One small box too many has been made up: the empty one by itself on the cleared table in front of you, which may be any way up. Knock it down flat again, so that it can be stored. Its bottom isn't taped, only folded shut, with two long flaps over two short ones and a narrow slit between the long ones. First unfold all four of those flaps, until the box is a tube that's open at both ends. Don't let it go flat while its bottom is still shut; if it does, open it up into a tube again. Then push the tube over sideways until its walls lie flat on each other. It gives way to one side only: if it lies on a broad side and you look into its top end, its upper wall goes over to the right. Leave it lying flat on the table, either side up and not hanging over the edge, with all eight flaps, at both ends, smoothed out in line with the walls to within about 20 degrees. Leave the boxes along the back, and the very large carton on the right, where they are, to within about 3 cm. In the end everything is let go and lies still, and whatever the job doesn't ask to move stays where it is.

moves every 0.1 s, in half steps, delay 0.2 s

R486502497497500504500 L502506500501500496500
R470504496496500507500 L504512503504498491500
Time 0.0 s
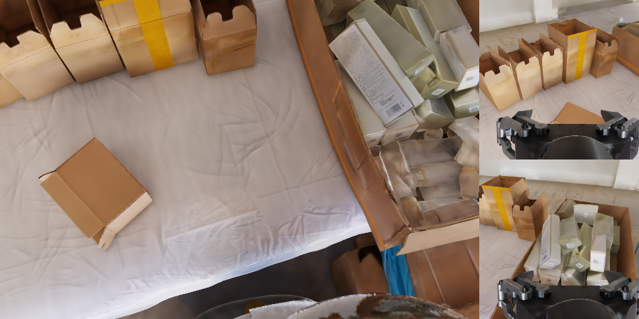C570 R611665324456559568584500554103e633636183 L394666284519559578597500476103e420635144

R444508493493500513500e502470490 L507524504508496483493e504476491
R427512489490502518500e502462488 L507530504508494479493e504468489
R408522483487500522500 L508544500505494475488
R395520483487500524500 L510546502508494471492
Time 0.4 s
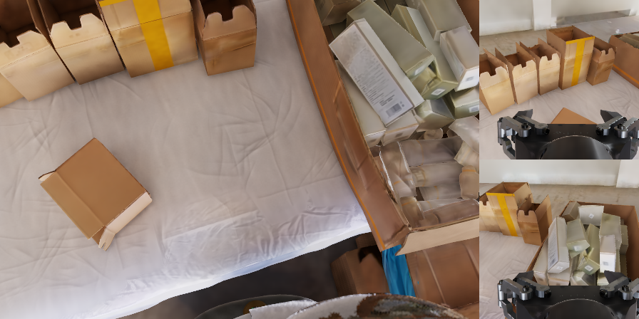C570 R602666323452557566584510553103e633634183 L396670285524553581597491478098e421634144

R389518483487502526500e506482501 L510546502508494469488e498500502
R387516485487500526500e513468505 L510544502507494467492e493496503
R388526481485500525500 L510548500504496468488
R389522483487500526500 L510546500504496468491
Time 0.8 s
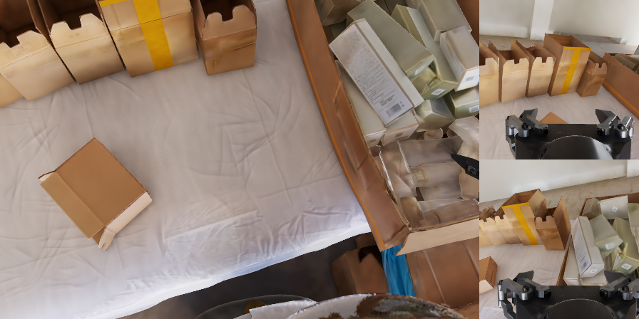C570 R582670320443554562581531549103e634631183 L399678286531542585594471480085e421635144

R385520485487500526500e528476532 L508542500504496468487
R386520487487500526500e541460547 L508542500504496468491
R388532481483498525500 L506546499503496468488
R389530483484500527500 L506548499503496468492
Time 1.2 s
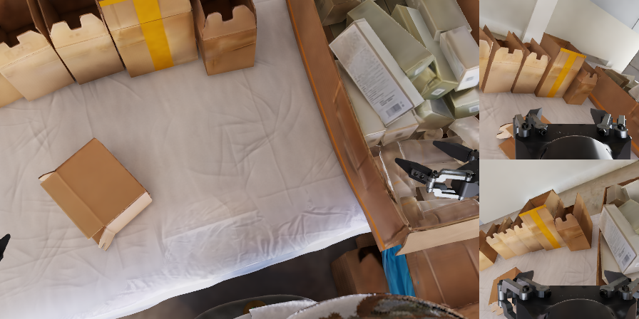C570 R560674318434548558575550544103e638629189 L402686286538531587585451480071e419638146

R390528488486500528500 L504548501501496467487
R390528488486500530500e545504599 L504548501501496467491
R394532489486502528500e546504624 L504550501499496467486
R398542487484502527500 L504554501499496467491
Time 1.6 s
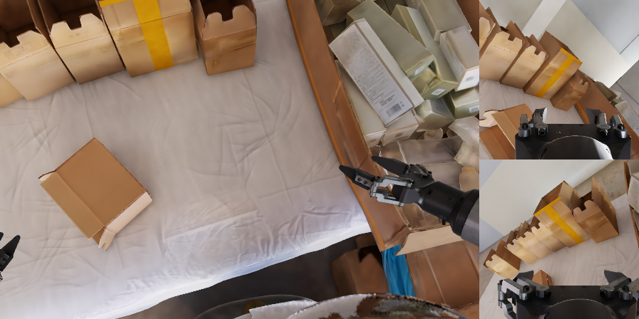C570 R538680316426539555563568537103e646629205 L404695286542520588572433481057e417644149

R400544490482500527500 L502556502496498469486
R405548495485500525500 L501558504494498468491e479528531
R408550500487502526500e456648517 L499560506494496468489
R403552503486502530500e426676471 L501564506492496468493
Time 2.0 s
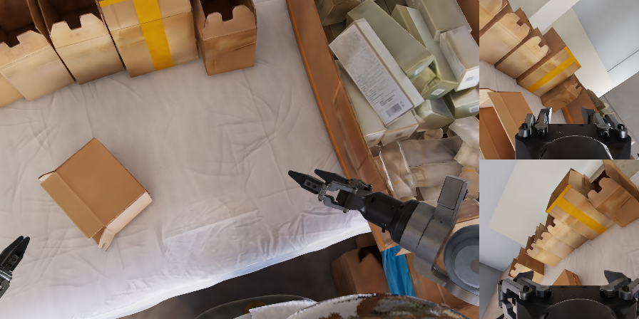C570 R518688314420530552549583528103e649638226 L406705287545511589554417483042e415651155

R409556506483502531500 L500568508492496468494
R419560508484504529500 L498568512492496470500e479532541
R425570507484504527500 L497572514488494469500e479528543
R427574506484504527500 L497576516488494471500
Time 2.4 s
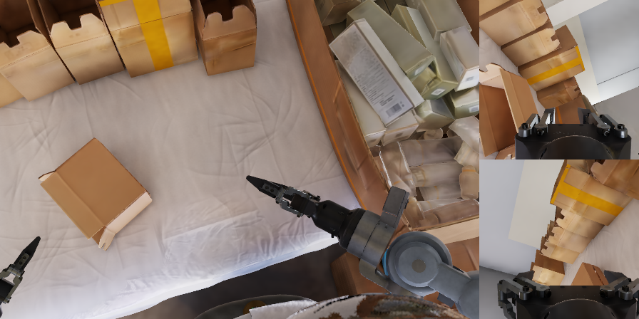C570 R500698314416518551530594517103e636665225 L407718289544505589534406489035e413658162

R435582509485504525500 L498580518486494471500
R439588508485502525500 L496580520486492471500e493536545
R455582509487502522500e420556490 L496570520486492477500e485524542
R468576508488502518500e431544488 L499564514487494483500
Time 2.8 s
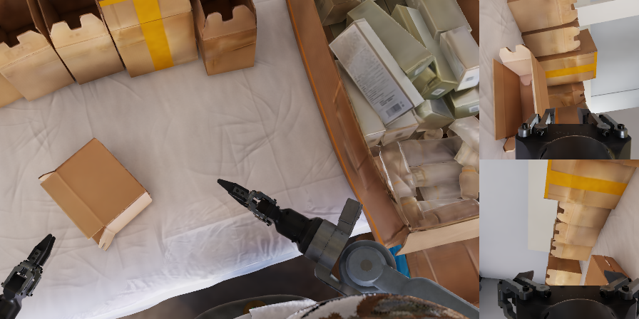C570 R485712315414505551510599507103e619682222 L407732293541504591512401498035e411665170

R480554508491504513500 L498542510492496488500
R487540505493502507500 L497530505494498491500e485502523
R493518503 L495514503e480492516
R498506502 L498506502
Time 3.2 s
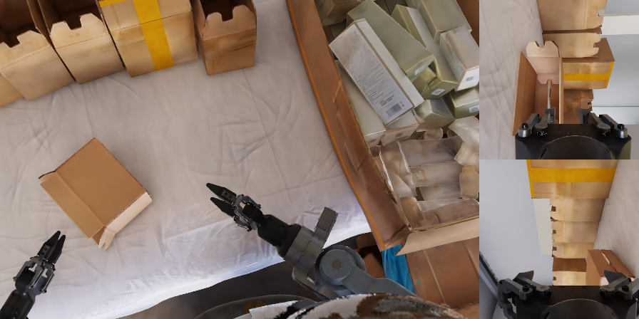C570 R480723315415500552500600500103e609689221 L407742295539506592502400505035e410669175

hold
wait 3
L504502511
L508502522
L510500529
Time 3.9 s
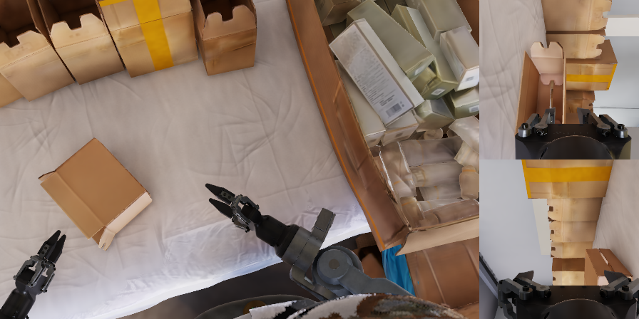C570 R480723316414500552500600500103e608689221 L407743296539507592502400506035e408668177

L512500529e481494521
L511500525e476490520
L514500523500502500494
L515500526500500500494
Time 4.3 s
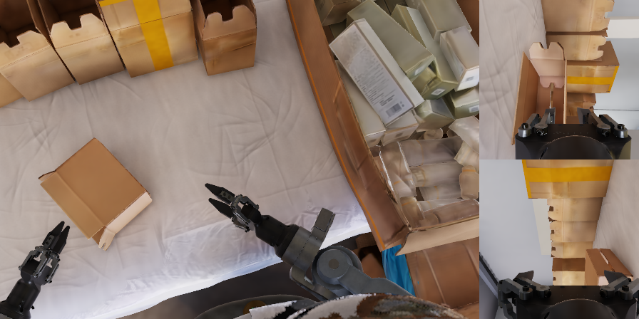C570 R480723316414500552500600500103e608689221 L408743301539506592502400506035e407669180

L515498528500500500495
L515498528e488498520
L514498529e483498523
L515500528
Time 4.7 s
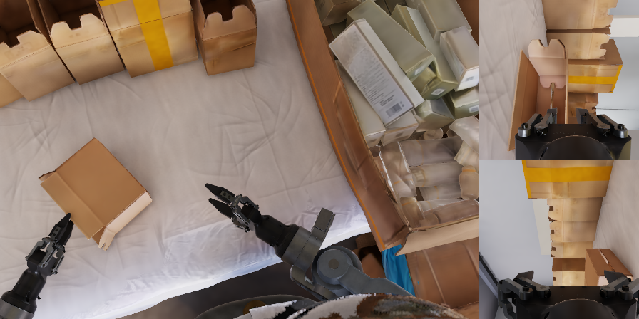C570 R480723316414500552500600500103e608689221 L410743306538507592502400506029e406670183

L513500525502500500493
L512500523502500500493
L512502519500500500494e491500516
L507502518e486496518
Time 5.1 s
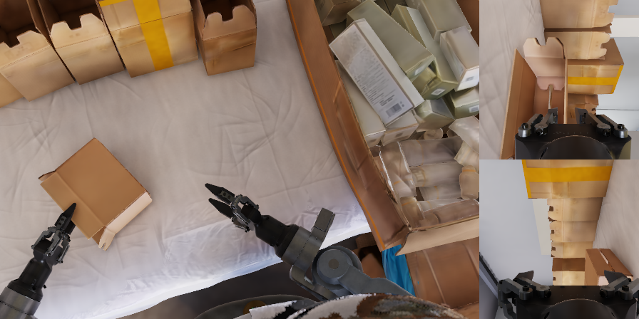C570 R480723316414500552500600500103e608689221 L413743312539506592502400506023e404670186

L509500516
L509500516
L507500514
L508500512
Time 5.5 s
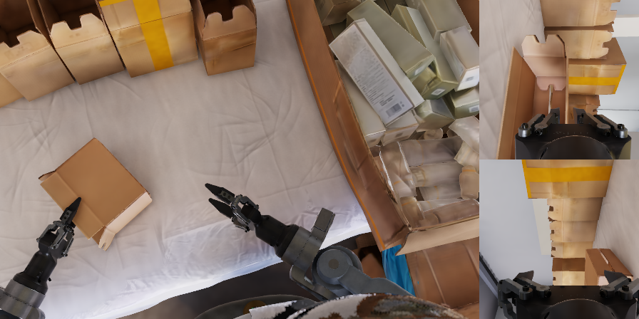C570 R480723316414500552500600500103e608689221 L414744315539507592502400506021e403670188

L506500509e489496514
L506500509500500500495e487494514
L504498509500502500495
L504498511
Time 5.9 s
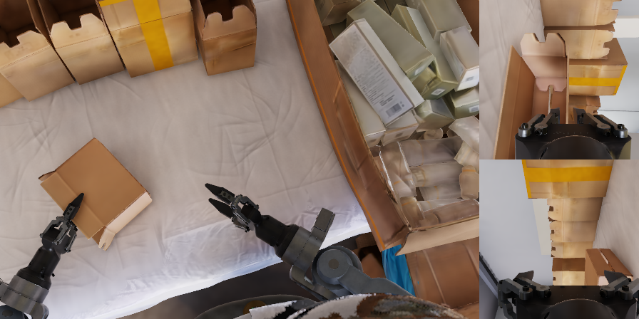C570 R480723316414500552500600500103e608689221 L415744317538507592502400506020e403671190

L504500509
L507502507
L507502507
L506500509
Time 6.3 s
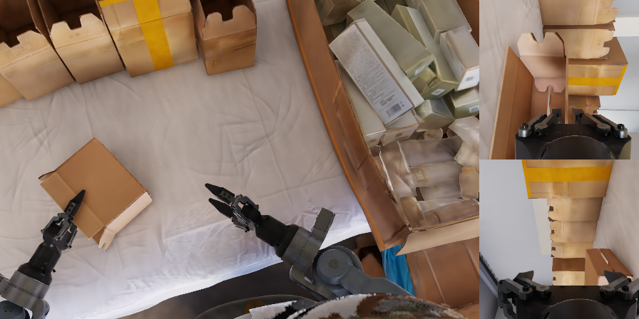C570 R480723316414500552500600500103e608689221 L416744319539506592502400506017e402671192

L506502509e491496513
L505502505e489494512
L503500505500500500495
L503500507500500500495
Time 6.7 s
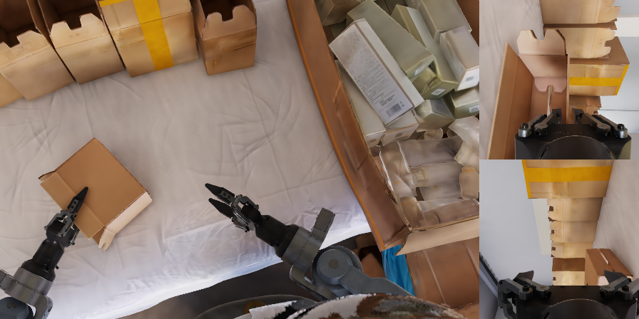C570 R480723316414500552500600500103e608689221 L417744320539506592502400506017e402671193

L503500507
L502500502500500500487
L502502500500500500488
L502500498500500500494
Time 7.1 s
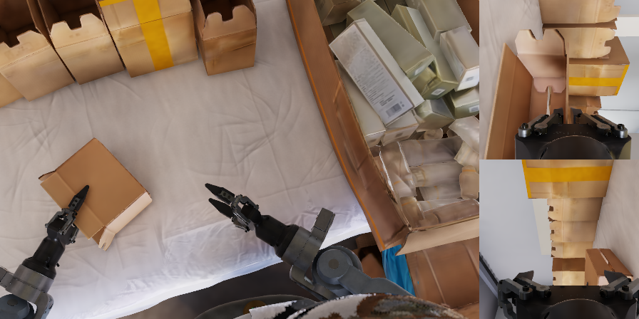C570 R480723316414500552500600500103e608689221 L417744321539506592502400506007e401671194

L501508496
L501508496
L499508496
L499506496
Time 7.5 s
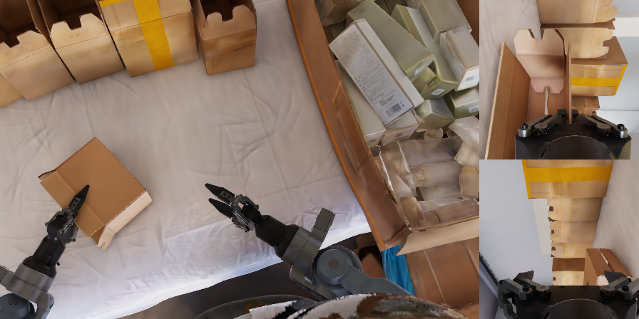C570 R480723316414500552500600500103e608689221 L417743322539506592502400505003e401671193

L499506496
L501506496
L500506498
L500504498
L500504498
L500504498
L500504498
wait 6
L500492498
L502480498
L500476500
L503468505
L509462508
L513456509
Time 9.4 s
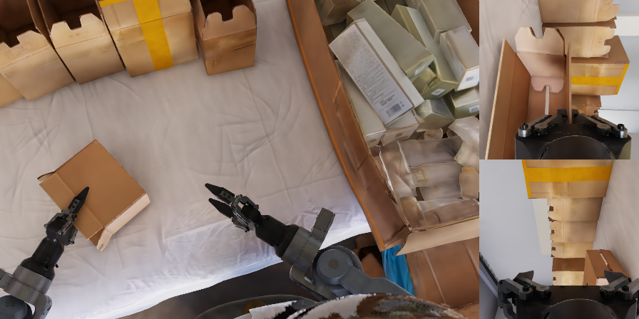C570 R480723316414500552500600500103e608689221 L417742321539508592503400508003e400668192

L514450511507502497498
L514446513507502497498
L509454514507500497498
L516456513507500497498
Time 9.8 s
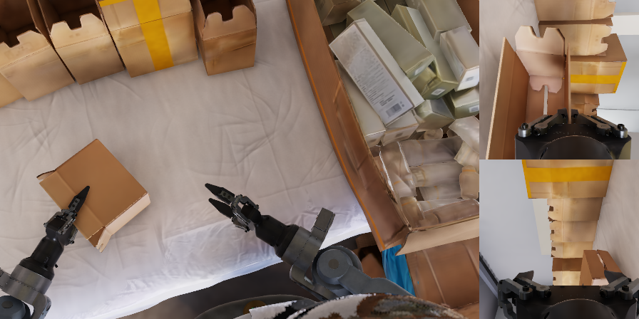C570 R480723316414500552500600500103e608689221 L419738320539509591503400509002e398665190

L522456513507502497498
L523452515507502497498
L523452515507500497498
L524452513507500497498
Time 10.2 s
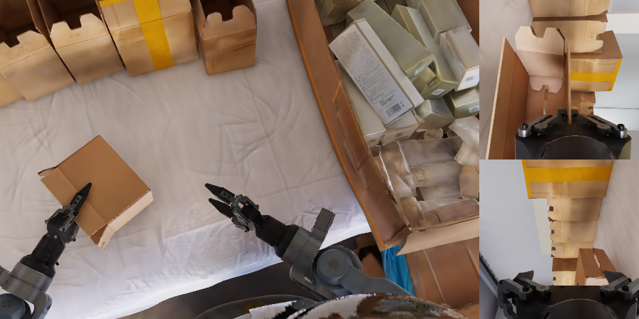C570 R480723316414500552500600500103e608689221 L422733321540509591503400508002e396662188

L526454513505502497498
L523452515505500497498
L522454515507500497498
L526458511507502497498
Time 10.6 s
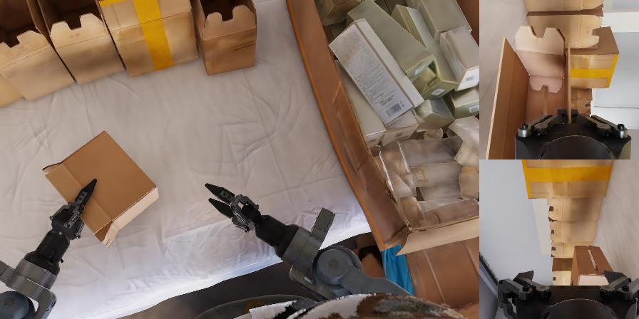C570 R480723316414500552500600500103e608689221 L426729322540510591503400509002e395660187

L526462513507500497498
L530460514507500497498
L532460515507500497498
L530458514507502497498
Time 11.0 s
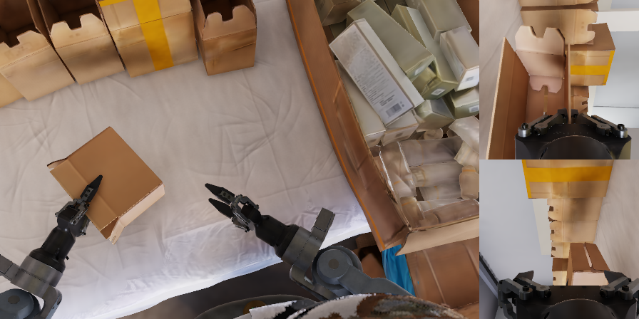C570 R480723316414500552500600500103e608689221 L430726323540509591504400509002e395658187

L530458514507502497498
L528460514505500497498
L524464513505500497498
L526464513507500497498
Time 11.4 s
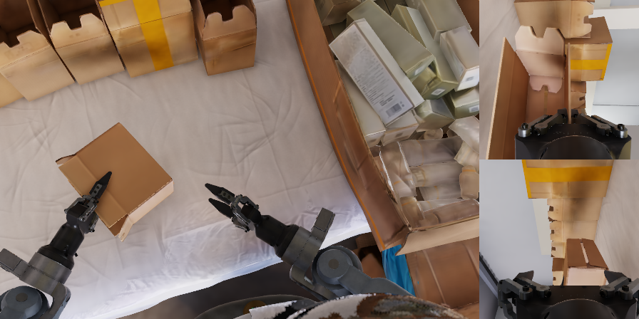C570 R480723316414500552500600500103e608689221 L435723324541510591504400509002e395658186

L528464514507500497498
L534464513507500497498
L534466513507502497498
L534466511505502497498
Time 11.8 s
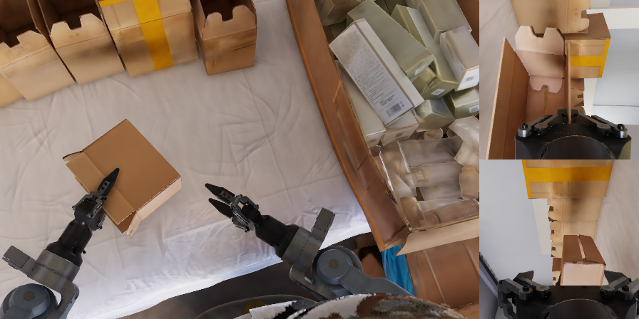C570 R480723316414500552500600500103e608689221 L440721325540509591504400508002e395658186

L530466512505500497498
L528464512507500495498e511512494
L520470510507500495498e511512494
L516472511505500497498
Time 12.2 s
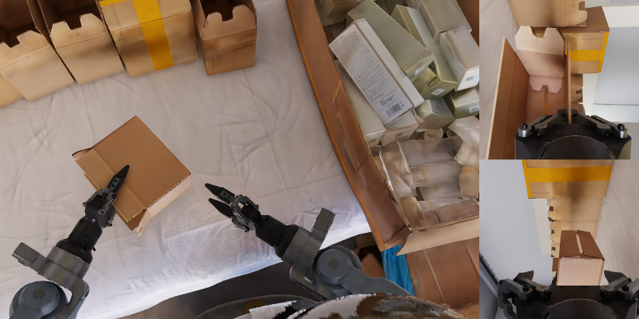C570 R480723316414500552500600500103e608689221 L445719326541509591504400508002e395659186

L518472512
L520468512507500497498
L520470510507500497498
L518472510507500497498
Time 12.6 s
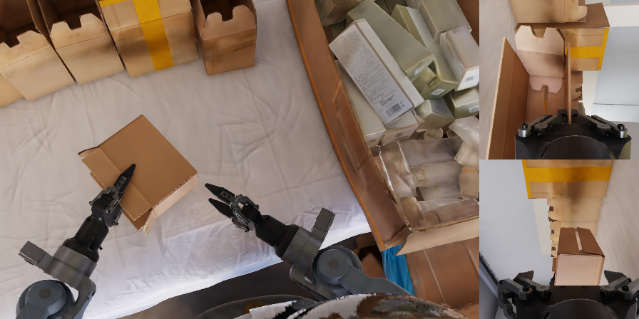C570 R480723316414500552500600500103e608689221 L448718326541510591504400509002e397660185

L516470511507502497498
L514472511507502497498
L514472511507500497498
L516474509505500497498
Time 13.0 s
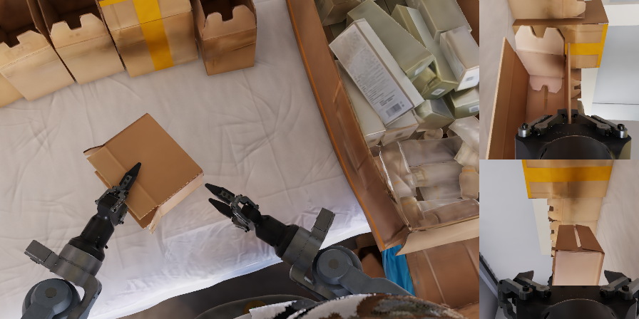C570 R480723316414500552500600500103e608689221 L450717327541509591504400508002e397661185

L516472509505500497498
L512470511507500497498
L514472509507500497498
L514472509505500497498
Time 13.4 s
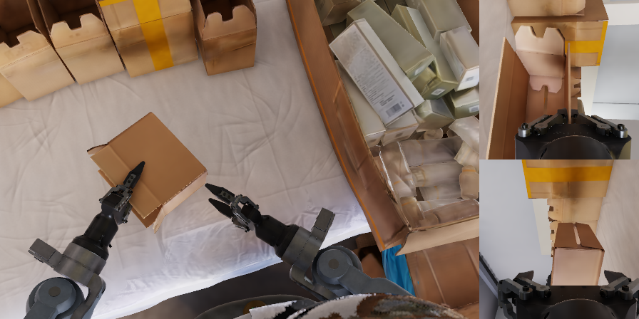C570 R480723316414500552500600500103e608689221 L452717327541509591504400508002e398662185

L514472509505500497498
L512472511507500497498
L514474511507500497498
L512474511507500497498
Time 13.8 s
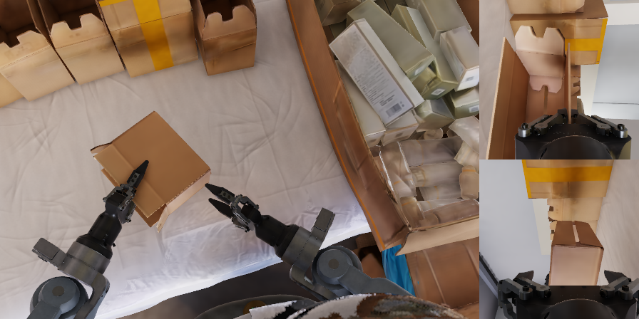C570 R480723316414500552500600500103e608689221 L454716327541509591504400509002e398662185

L508474510505500497498
L504474509505500497498
L502474509507500497498
L502474509507500497498
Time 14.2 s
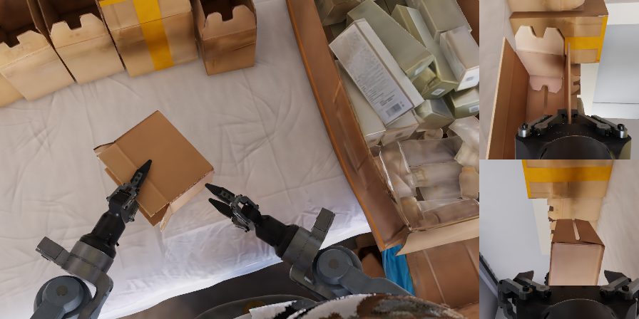C570 R480723316414500552500600500103e608689221 L455716328541510591504400509002e399663185

L502476509507500497498
L503482505
L502488502
L500494502
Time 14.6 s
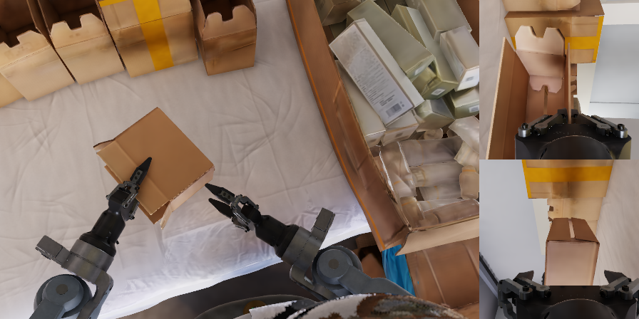C570 R480723316414500552500600500103e608689221 L455714328541507591503400507002e399663185

hold
hold
hold
hold
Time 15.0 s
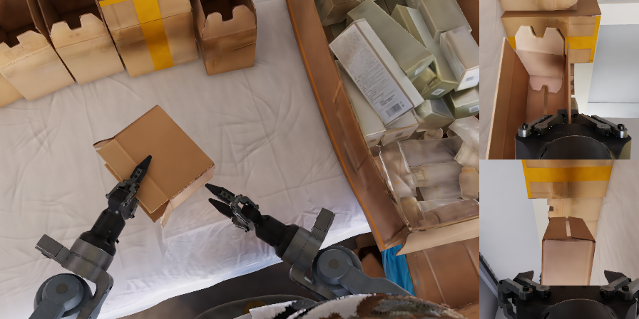C570 R480723316414500552500600500103e607690221 L455713329541506591503400506002e399663185

R491500506498502502500
R481502512495502503500
R476500516493502503500
R479502514493502503500
R484500507
R488502508
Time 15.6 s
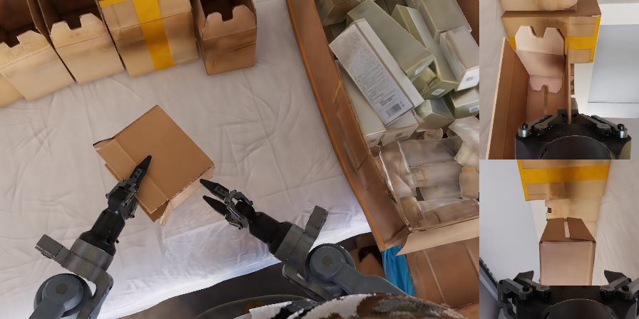C570 R476723318415500553498600496103e604691222 L455713329541506591503400506002e399663185

R489502512
R487500514
R489500512
R490502510
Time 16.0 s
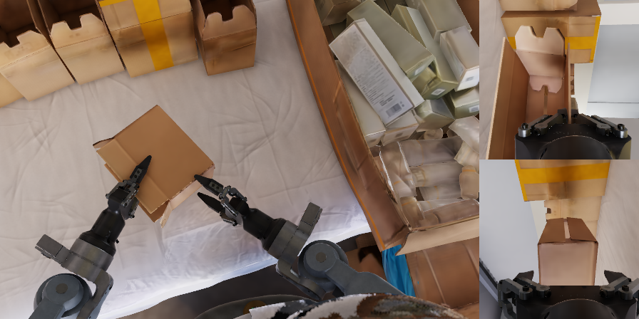C570 R474724320415500553497600495103e602693223 L455713329541506591503400506002e399663185

R492502509
R492502509
R492502509
R492500509
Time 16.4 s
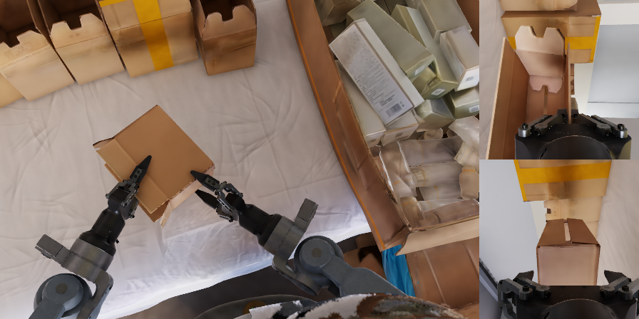C570 R472724322415500553497600495103e600694225 L455713329541506591503400506002e399663185

R493500507
R495500505
R495500505
R495502505
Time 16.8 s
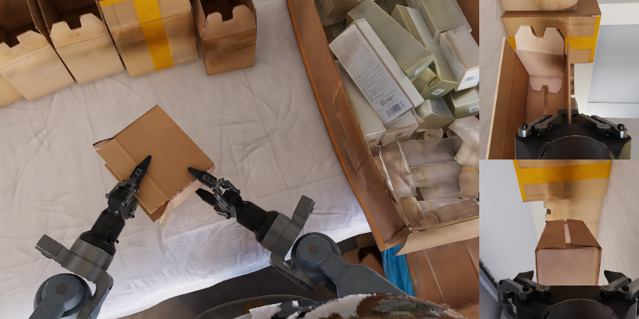C570 R471724323415500553497600495103e599694226 L455713329541506591503400506002e399663185

R493500507
R493502507
R492500509
R492502509
